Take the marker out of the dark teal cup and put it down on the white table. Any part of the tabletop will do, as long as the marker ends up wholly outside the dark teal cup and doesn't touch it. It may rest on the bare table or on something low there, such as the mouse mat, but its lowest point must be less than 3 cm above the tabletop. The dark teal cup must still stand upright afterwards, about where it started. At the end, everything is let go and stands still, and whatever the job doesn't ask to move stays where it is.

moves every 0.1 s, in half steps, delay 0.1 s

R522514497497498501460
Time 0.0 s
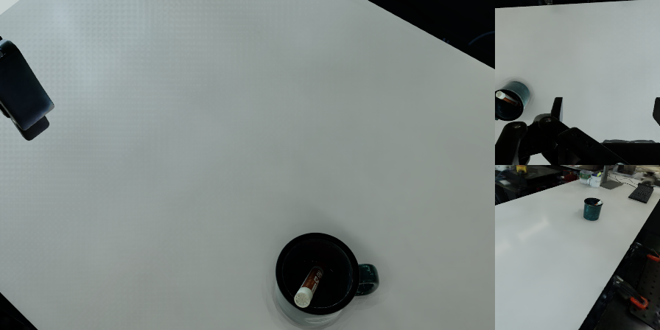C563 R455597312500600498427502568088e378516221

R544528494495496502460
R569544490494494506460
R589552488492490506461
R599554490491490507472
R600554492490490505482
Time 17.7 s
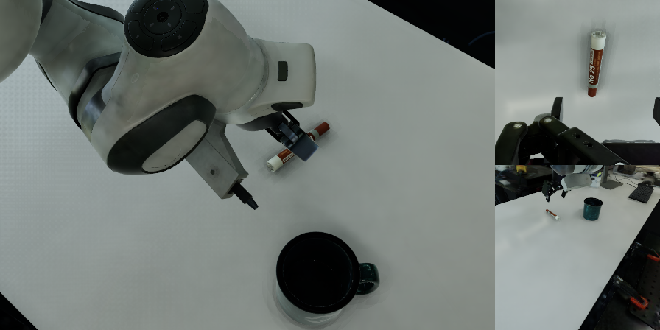C563 R517669352532591527436500577088e433535284

hold
hold
hold
hold
hold
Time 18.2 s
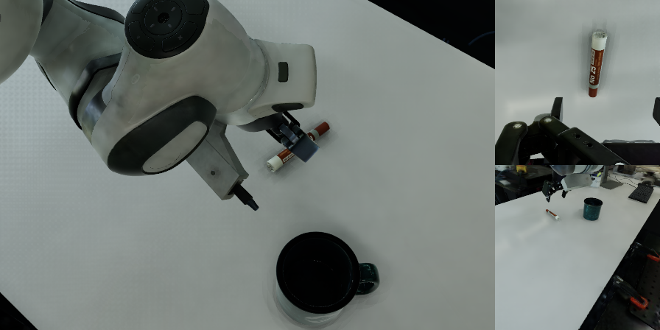C563 R517669351532591527436500577088e433535284

done
